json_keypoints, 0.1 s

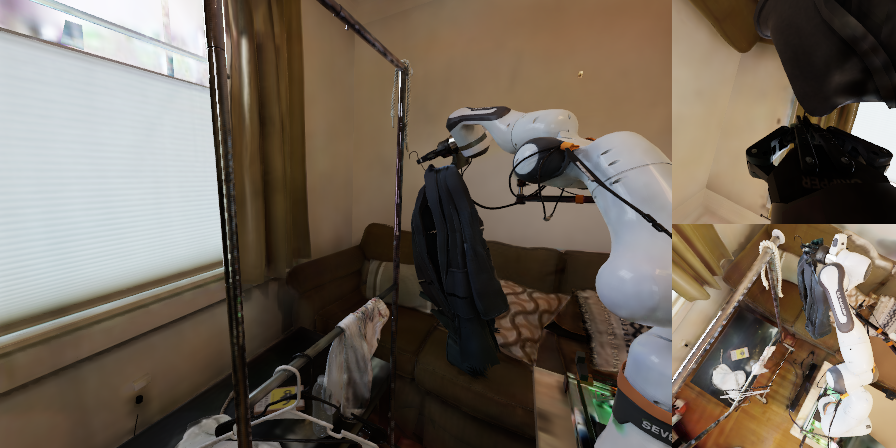R 639 -648 886, 90 -25 -36, 17 96 -24, 5. Camera 226 615 817, 56 -81 -17, -82 -57 0
{"arm": {"points": [530.6, -617.9, 928.7, 636.4, -659.8, 888.6, 640.7, -636.3, 882.8]}}

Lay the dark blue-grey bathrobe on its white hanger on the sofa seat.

{"arm": {"points": [542.5, -613.6, 903.1, 649.0, -645.7, 857.0, 651.3, -625.9, 853.0]}}
